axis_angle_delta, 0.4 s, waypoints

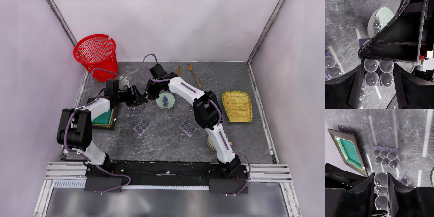R 389 119 100, 21 60 -77, -15 -76 -63, 23. L 354 125 115, 43 -76 -49, -22 -61 76, 50. Camera -170 -23 956, 49 4 -87, 2 -100 -4

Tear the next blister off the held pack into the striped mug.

right position: 0.3 -0.1 0.3; gripper: 1.6
left rotation: 0.01 0.01 1.00 0.1; gripper: 4.3
